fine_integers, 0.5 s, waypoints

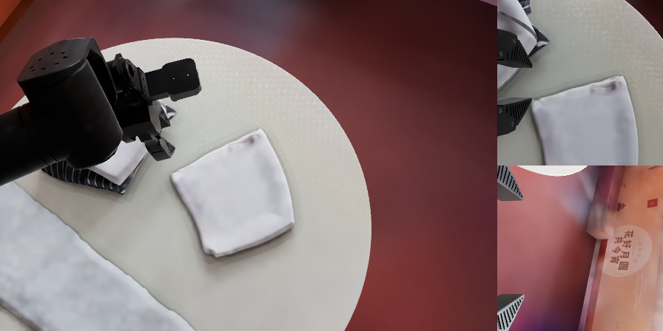R 478 -340 176, 77 21 -60, 26 -97 -1, 108. L 511 300 135, 20 -7 -98, -84 -53 -14, 39. Camera 200 32 957, 35 12 -93, 33 -94 0
47789,-34028,17628,-26767,-3448,-13450,10780,51125,29962,13484,-26898,15051,-3254,3937

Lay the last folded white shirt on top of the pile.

47789,-34028,17628,-26767,-3448,-13450,10780,55570,24080,13263,-29699,13216,-2290,4039
